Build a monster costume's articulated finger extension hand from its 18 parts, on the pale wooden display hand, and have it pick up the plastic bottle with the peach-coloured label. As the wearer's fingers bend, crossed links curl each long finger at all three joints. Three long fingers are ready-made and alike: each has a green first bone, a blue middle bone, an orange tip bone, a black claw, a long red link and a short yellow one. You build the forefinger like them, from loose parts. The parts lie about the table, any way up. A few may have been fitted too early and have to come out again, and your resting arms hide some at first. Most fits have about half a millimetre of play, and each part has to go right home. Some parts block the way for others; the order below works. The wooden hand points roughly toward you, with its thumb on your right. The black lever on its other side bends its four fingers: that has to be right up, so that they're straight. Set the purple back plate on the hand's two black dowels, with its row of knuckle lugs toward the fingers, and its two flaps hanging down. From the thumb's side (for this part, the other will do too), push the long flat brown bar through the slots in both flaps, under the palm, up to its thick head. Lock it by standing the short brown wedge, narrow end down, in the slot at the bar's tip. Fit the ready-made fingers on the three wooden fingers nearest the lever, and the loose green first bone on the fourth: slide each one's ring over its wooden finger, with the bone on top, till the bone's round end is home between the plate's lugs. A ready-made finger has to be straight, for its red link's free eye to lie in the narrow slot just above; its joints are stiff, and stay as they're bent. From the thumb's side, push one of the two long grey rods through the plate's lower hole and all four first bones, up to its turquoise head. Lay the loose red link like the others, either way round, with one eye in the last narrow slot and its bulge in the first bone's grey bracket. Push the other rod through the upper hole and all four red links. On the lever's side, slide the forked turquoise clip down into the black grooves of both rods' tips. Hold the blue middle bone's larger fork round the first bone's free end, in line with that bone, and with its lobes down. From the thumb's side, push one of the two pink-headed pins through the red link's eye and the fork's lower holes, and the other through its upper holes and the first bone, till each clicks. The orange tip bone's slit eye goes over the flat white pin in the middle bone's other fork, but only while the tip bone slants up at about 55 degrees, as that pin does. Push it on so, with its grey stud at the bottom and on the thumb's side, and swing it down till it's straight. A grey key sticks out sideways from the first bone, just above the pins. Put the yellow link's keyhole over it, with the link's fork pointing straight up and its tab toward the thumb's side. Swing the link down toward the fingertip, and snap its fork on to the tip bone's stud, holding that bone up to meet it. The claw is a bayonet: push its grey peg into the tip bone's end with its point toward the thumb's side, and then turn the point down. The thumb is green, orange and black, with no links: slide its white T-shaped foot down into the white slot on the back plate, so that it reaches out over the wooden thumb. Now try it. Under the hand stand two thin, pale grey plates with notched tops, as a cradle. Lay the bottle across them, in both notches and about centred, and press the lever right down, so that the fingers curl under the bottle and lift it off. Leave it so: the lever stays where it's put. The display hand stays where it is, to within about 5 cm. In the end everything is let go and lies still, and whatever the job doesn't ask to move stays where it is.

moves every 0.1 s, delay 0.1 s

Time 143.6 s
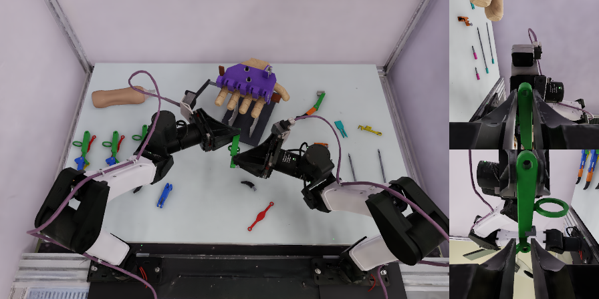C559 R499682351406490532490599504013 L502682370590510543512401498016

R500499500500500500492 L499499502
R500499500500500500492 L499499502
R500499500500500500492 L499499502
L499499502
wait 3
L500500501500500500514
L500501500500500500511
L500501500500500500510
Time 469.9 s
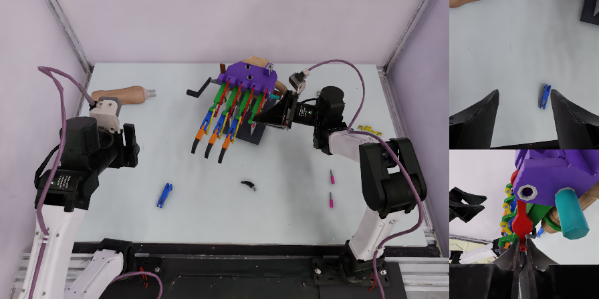C559 R515688387404504526514592537007 L432674355508555583600499491062

hold
hold
hold
R500502500
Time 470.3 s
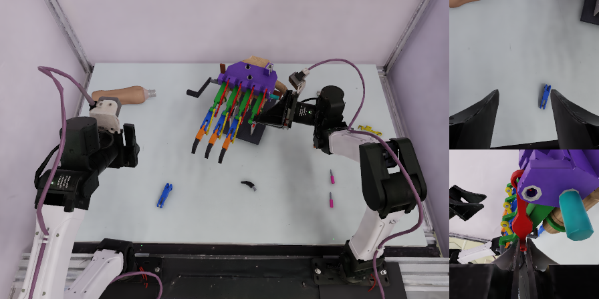C559 R515687387403503526513591539007 L432674355508555583600499491062

R500503500
R500503500
R500504500
R500504500
R500505501
R500506501
R500506501
R500506501
R500506501
R500506501
R500505501
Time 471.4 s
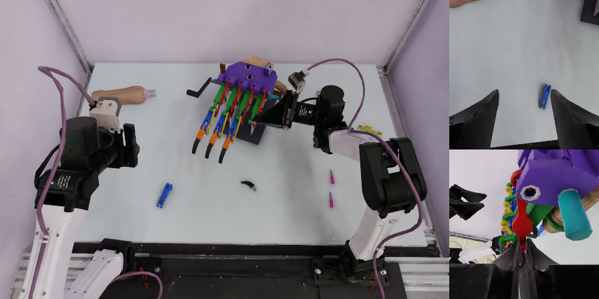C559 R515688387403504525513592538007 L432674355508555583600499491062

R500503500
hold
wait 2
R500501500500500500508
R501501500
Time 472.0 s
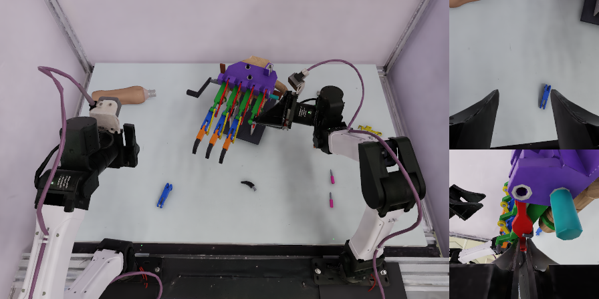C559 R515688387403504525513592537007 L432674355508555583600499491062

R501501500500500500514
hold
hold
R501501500499500500490
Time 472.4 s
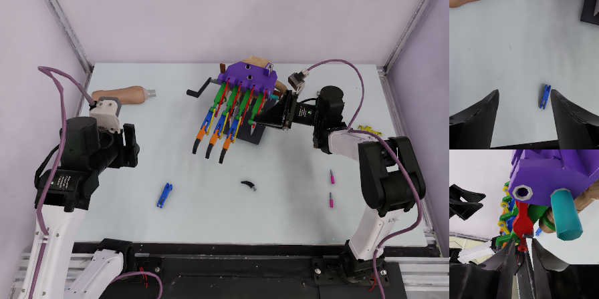C559 R515688387403504525513592538019 L432674355508555583600499491062

R501501499499500500489
R500501499499500500492
hold
hold
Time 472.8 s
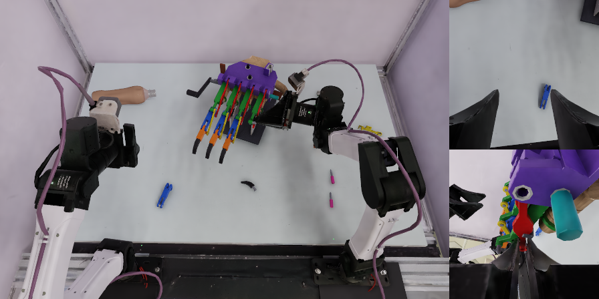C559 R515688387403504525513592538008 L432674355508555583600499491062

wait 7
R500500500500500500505
R500500500500500500505
R500500500500500500505
hold
hold
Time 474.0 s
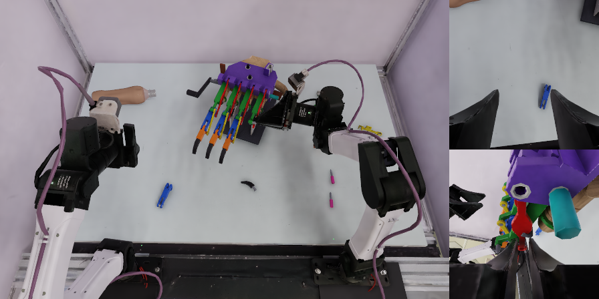C559 R515689387403504525513592537012 L432674355508555583600499491062

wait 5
R500499500500500500506
R500499500500500500506
R502498500500500500506
R503499499
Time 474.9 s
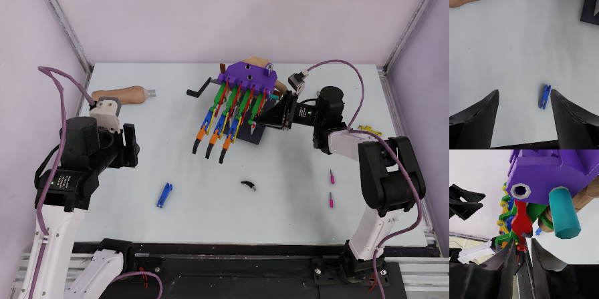C559 R515689387403504525513592537018 L432674355508555583600499491062

R507499498
R509498497
R512497496
R513495495
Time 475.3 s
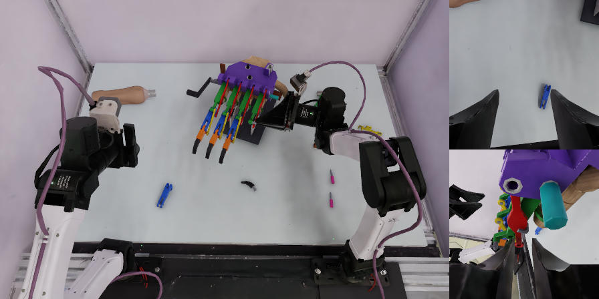C559 R517690387403504525514592536019 L432674355508555583600499491062

R510494495
R508492494502499500507
R507489493503499500507
R508489493503499500505
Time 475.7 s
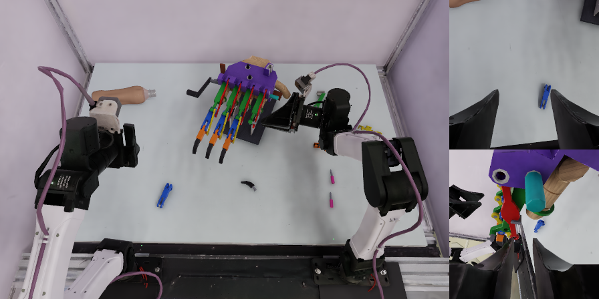C559 R520691387404505526514593534023 L432674355508555583600499491062

R510488493504499500500
R510488493504499500500
R506490493504499499500
R503490494504498499500
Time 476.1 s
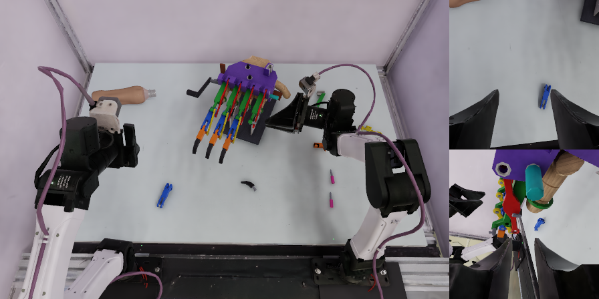C559 R523691386404505526514593534026 L432674355508555583600499491062

R500490495504498499500
R500490496504499500500
R500490497504499500500
R500490497504499500500
